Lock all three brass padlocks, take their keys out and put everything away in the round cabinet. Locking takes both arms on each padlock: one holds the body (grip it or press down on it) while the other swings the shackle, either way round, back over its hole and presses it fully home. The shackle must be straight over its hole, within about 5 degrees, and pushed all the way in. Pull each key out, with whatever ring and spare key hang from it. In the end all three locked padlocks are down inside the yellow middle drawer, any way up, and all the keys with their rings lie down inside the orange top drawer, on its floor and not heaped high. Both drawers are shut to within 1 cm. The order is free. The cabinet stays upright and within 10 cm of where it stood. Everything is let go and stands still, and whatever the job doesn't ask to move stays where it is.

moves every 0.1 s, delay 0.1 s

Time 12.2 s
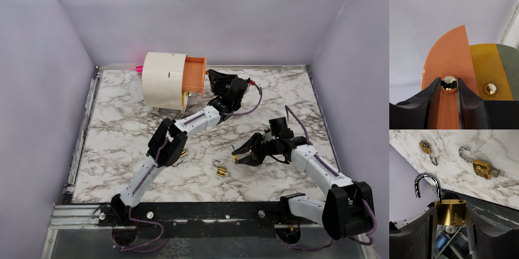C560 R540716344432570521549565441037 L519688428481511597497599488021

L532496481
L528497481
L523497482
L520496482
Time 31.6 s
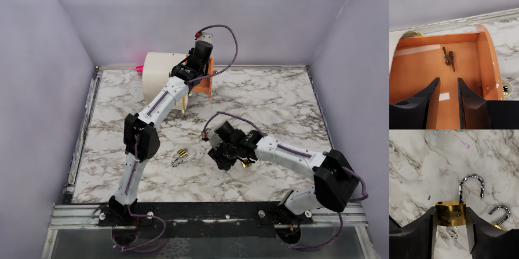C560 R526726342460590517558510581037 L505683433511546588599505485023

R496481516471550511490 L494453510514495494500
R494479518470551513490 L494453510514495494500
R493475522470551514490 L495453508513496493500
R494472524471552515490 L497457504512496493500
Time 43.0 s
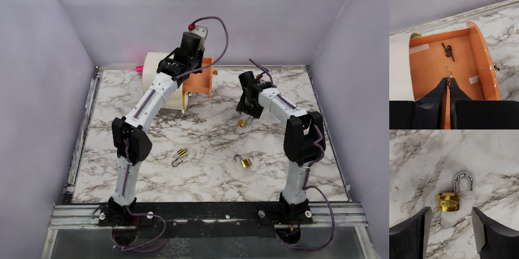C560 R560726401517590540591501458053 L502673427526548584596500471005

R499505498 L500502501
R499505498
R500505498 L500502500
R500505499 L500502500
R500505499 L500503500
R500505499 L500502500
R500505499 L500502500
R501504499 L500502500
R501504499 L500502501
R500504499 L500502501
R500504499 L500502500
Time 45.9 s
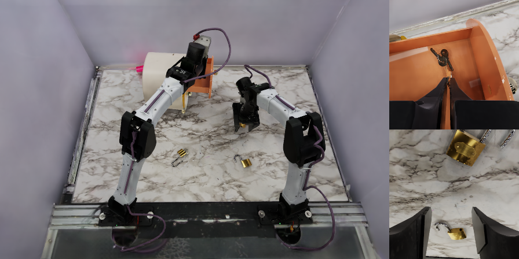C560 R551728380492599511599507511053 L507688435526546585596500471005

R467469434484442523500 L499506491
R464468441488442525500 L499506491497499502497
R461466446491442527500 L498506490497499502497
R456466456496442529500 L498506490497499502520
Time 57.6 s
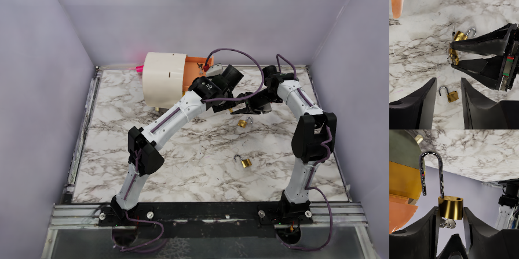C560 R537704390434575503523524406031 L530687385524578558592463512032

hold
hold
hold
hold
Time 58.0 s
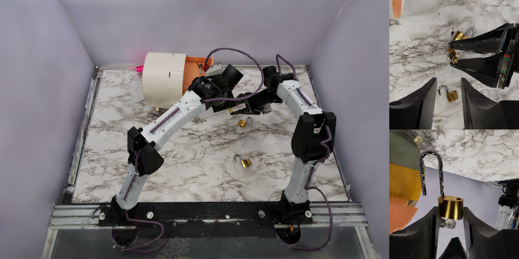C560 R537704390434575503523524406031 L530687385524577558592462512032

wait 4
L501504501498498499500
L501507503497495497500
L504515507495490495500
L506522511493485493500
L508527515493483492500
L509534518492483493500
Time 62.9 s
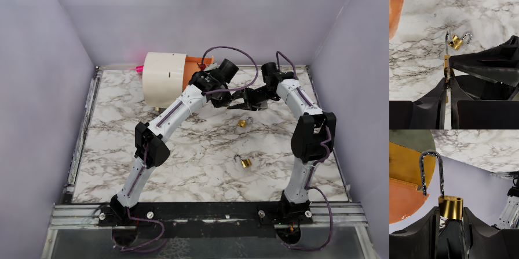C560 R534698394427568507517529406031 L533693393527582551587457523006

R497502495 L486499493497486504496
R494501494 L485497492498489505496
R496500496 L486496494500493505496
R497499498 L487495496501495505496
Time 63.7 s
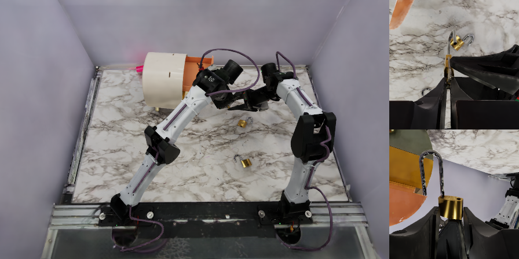C560 R534699393428569506519528406031 L532694392520584550584459536006

R501499501 L492496500502498503496
R502500502 L493496500
R502500502 L494497500
R502500502 L494496501
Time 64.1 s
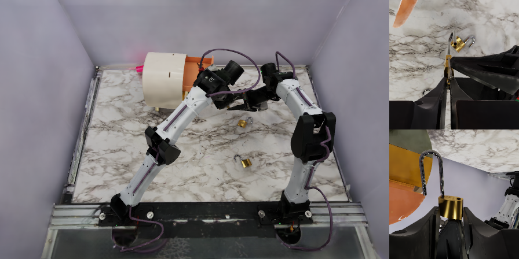C560 R534699393427568505520528406031 L532694392518584551584460536006

L495496501
L495496501
R501503502 L495497501
R502505503 L496497501
R504509504 L496498501
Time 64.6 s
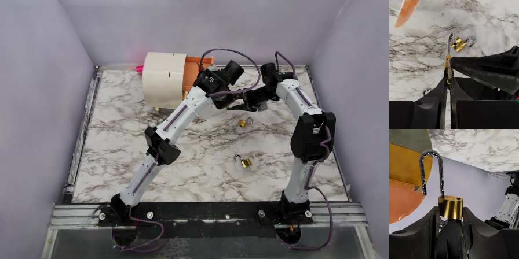C560 R533699393427568505519528406031 L532693392518584551584460536006

R505512504 L497498501
R506514505 L497499500
R507516505 L498499500
R509519506500501497490 L499498500
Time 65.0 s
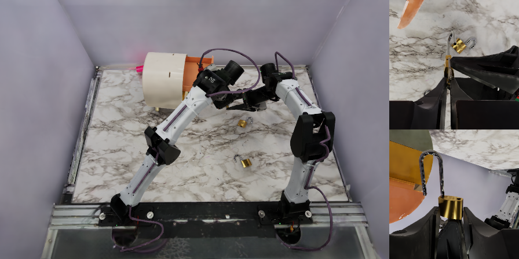C560 R533699393425566505519528406031 L531693392517584552584460537006

R510520506500501496490
R511522507500501496490
R513524508501502495490 L500498500
R514524508501502495490 L501497500
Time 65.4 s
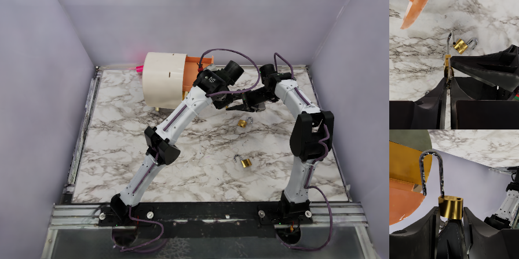C560 R532700393424565503519528406031 L530694392516584552585461537005

R515525509501502494490 L502497500
R515522511502502495490 L504501500
R509516509503501496490 L517507494497504496496
R503511506503500497490 L524511489496506496496
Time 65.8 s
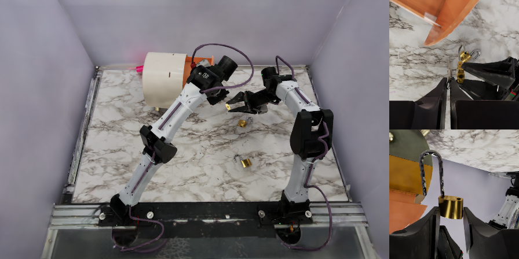C560 R536705394426567503518525405031 L523690395510583555583462540005

R502508505503500498490 L525511488496507496496
R502507506503500498490 L522510489496506496496
R502507505503500498490 L516510494497504497496
R502506506504500498490 L508510500
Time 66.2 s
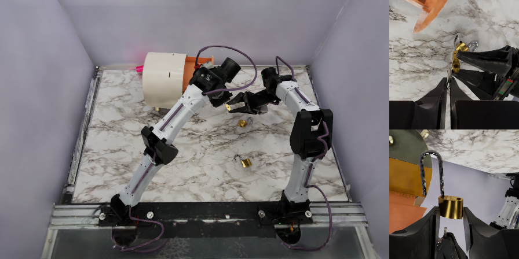C560 R536706394426568503518525405031 L528690392515583553584461537005

R501506505503500499490 L503509504
R501504505503500499490 L501507504
R501502503 L499504504
R501501502 L498502503
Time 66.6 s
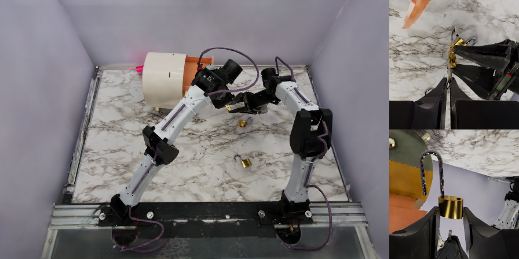C560 R536707395427568505519526405031 L530693392517584551584461536005

L497500502
L498499501
L498499501
L498498501
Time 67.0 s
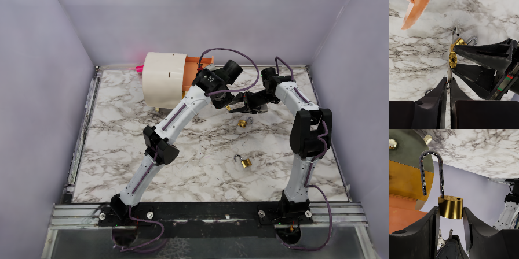C560 R536708395427569505519527406031 L530693392517584551585461536005

L498498500
L499498500
L499498500
L499498500
L499498500
L499498500
L498498500
L499498500
L499498500
L499496501
L499496501
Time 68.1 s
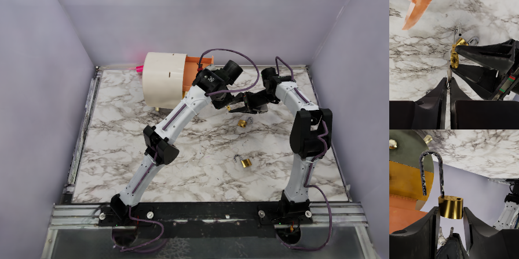C560 R536708395427569505519527406031 L530694392516585551585462537005

L499496501
R503502501501499500490 L500496500
R506506502502499499490 L500496500
R514515505509497494490 L499488500503502499497
R521524507515494489490 L497480500505503499497
R528532508526489480490 L491460501510508498497
R532533509536485473490 L484441502516512499497
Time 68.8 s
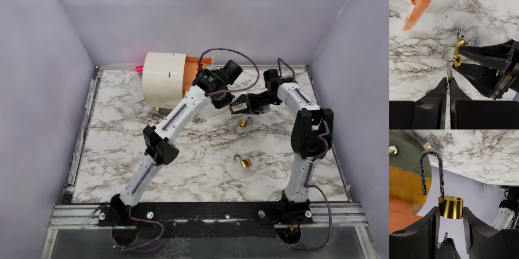C560 R540712396431572508523532408031 L530693392517584552585461536005

R530529505542479468490 L471426509523518502497
R528517503546474466490 L460420515528522505497
R521505499547468466490 L449429528531525513497
R514501494546464466490 L447437539533527518497
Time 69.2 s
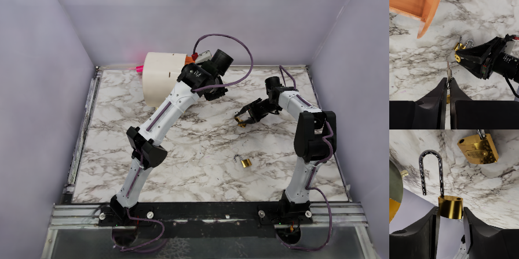C560 R550725392449584518549546426031 L520675393523575562590459516005

R503501480542458467490 L452458543530525523497
R497501472538455468490 L457478541524524527497
R495503472533458472490 L473488529517520523497
R495505475529461477490 L485488520513516516497
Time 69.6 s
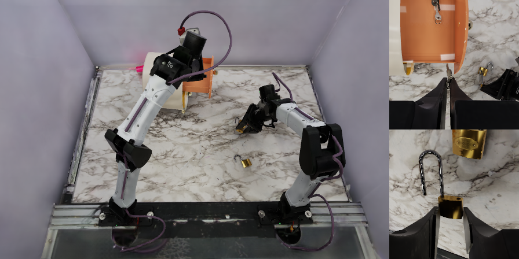C560 R550728380463588528584545470031 L503662405522561576597477490005

R497511488523472483490 L497490511509512509497
R499515498519480488490 L502492506506509504497
R499514509515489493490 L504493502504507501497
R499511515513494496490 L504492501503505500497
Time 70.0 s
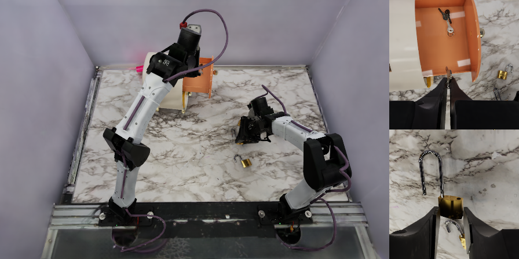C560 R550734370467590530594534502031 L499662408522559578598490480005

R497505518512497498490 L504491501503504499497
R495504518510498499490 L504489500503504498497
R496503515508499499490 L504489501503503498497
R496502513506499499490 L503490501502502498497
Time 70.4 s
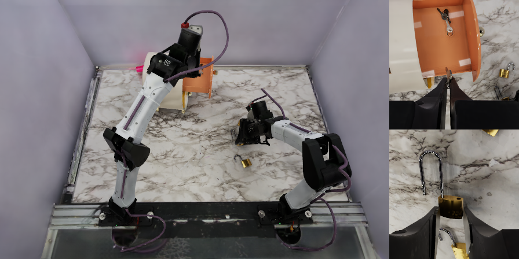C560 R550737371467588534594533507031 L500662408523559577597491478005

R496501511506499499490 L501491501502501498497
R496500511505500499490 L500496501
R497500510505500499490 L499507501
R497500510505500499490 L500508500
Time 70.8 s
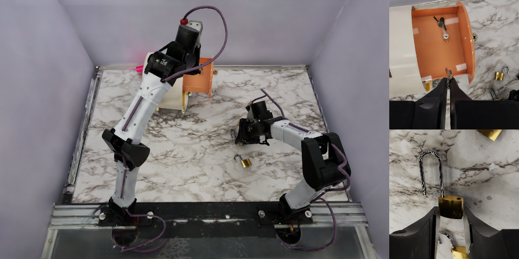C560 R550737372467588535594533508031 L500657408526555579596489476005

R497499508504500499517 L500508500
R497499506503500499517 L500508500
R499499503502500499516 L500508500
L500507500
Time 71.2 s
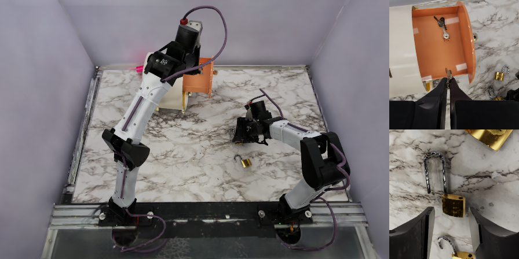C560 R549737374467586538594532509046 L500658408526555579596489476005

L500506500
L500504500
L500504500
R500495499 L500502500
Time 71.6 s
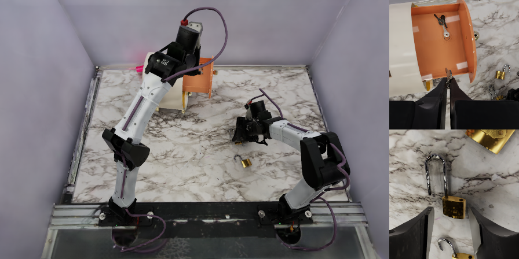C560 R549737374467586539594532510047 L500659408526556578596489476005

R500490499
R500477500500500498500
R500464503501501495500
R499460506503501487506
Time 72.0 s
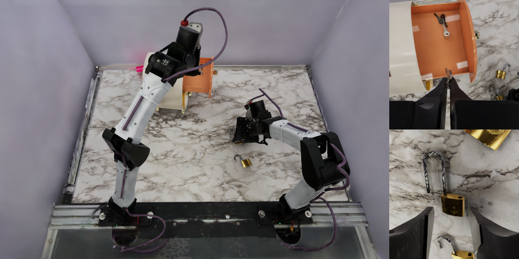C560 R549736374469587537595530509047 L500659408526557578596489476005

R499462505504502480506
R500479499503502475500
R505495493501503473500
R511503493499504480500
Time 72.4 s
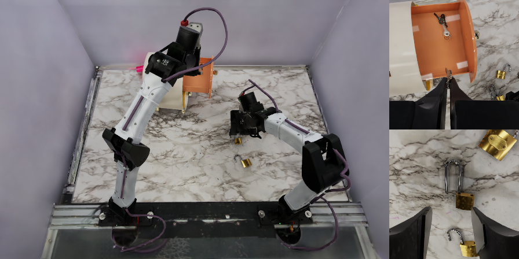C560 R545726377481588543598514514052 L500659408526557578596489476005

R514505495498505486500
R514500499499505492500
R509496501500505496500
R506496502500504498500
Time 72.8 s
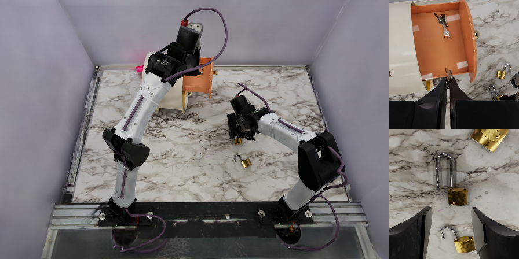C560 R547728375494591542599501513052 L500659408526557578596489476005

R504496502500503499500
R503496502
R502497501
R502499500
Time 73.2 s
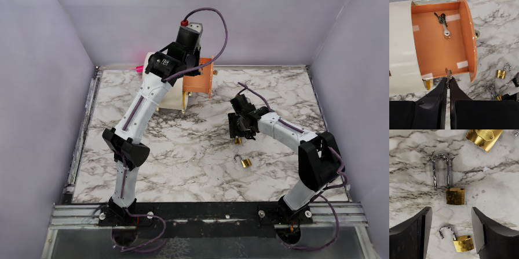C560 R547727375496591542599500511052 L500659408526557578596489476005

hold
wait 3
R501504500 L501504504
R501507499 L503507507
R502515498 L505516516
